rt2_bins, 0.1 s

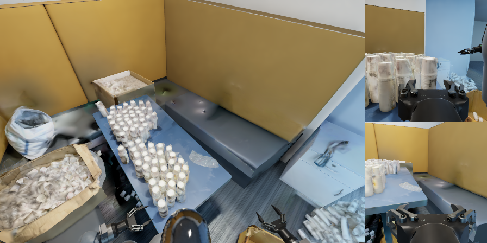R 300 -439 434, 88 40 -26, 42 -91 2, 103. L 214 188 427, 55 -82 -13, -83 -56 0, 71. Camera -59 21 1431, 70 4 -71, 9 -100 4

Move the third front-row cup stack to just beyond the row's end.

0 128 128 128 128 128 128 0 127 130 129 129 128 128 78
